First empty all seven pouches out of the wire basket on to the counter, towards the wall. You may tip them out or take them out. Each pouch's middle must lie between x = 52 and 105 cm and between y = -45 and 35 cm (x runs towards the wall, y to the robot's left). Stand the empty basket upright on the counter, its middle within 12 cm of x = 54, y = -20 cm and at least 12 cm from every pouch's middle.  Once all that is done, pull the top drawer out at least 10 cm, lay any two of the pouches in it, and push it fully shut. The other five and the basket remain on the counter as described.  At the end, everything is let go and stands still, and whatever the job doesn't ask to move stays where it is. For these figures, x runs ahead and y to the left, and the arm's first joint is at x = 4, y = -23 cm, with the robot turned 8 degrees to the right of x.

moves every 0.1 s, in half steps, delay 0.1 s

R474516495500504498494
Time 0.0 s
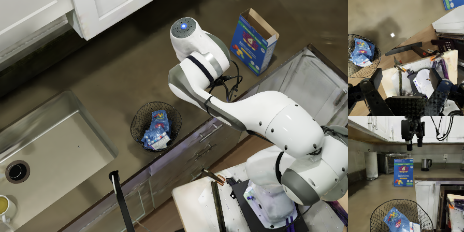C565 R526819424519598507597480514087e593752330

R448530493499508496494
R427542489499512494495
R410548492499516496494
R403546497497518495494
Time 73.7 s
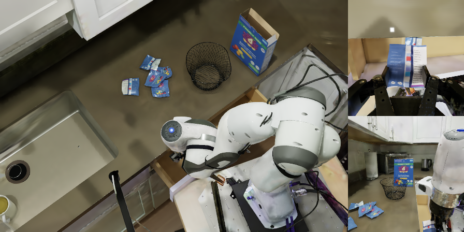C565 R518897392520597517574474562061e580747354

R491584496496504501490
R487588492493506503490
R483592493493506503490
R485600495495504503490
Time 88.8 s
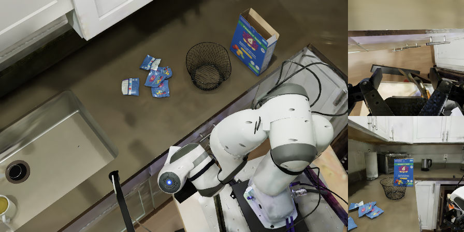C565 R510897382512587548579462548088e576748355

done
